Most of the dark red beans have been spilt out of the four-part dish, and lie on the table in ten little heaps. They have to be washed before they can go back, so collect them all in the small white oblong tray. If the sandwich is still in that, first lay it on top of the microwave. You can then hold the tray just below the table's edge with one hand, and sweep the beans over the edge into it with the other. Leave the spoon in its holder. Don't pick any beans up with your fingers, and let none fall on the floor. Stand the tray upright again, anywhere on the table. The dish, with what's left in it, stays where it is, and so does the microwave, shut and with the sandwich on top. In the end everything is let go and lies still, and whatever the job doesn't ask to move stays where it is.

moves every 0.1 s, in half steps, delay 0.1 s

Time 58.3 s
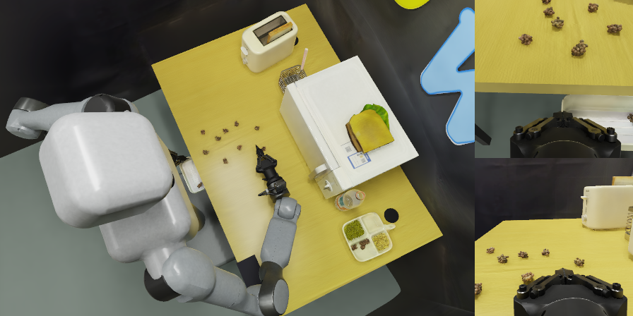C575 R515831355463526589592500538000e516764213 L442855344562574526542496409001e335736342

R530504511500504500500 L496500503
R530502511501504498500 L496500503
R527502512500504500500 L498500504
R527504512500504500500 L497500505
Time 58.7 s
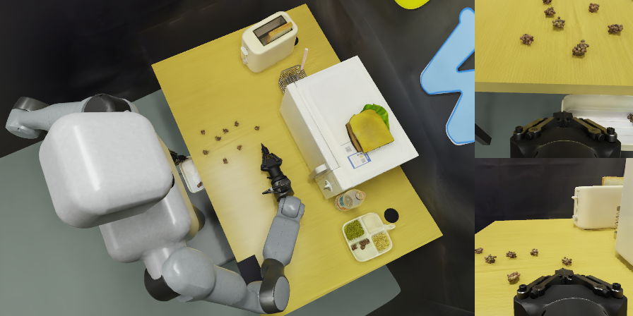C575 R521832357466526590593500536000e517764215 L442855345562574526542496409001e335736343

R528504510500504500500 L498500504
R528504510500504500500e510494515 L498500504
R528504510500504500500e512494515 L498500504
R526506511498504499500 L496500503
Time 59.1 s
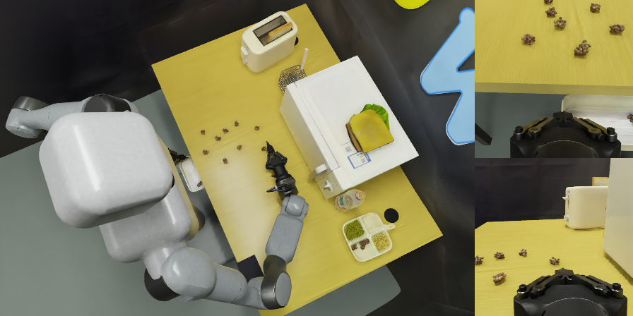C575 R526832359468525591594500533000e518764218 L442855345562574526542496409001e335736343

R521514511 L495500504
R518522509 L497500505
R516526508 L496500507
R513522509 L497500505
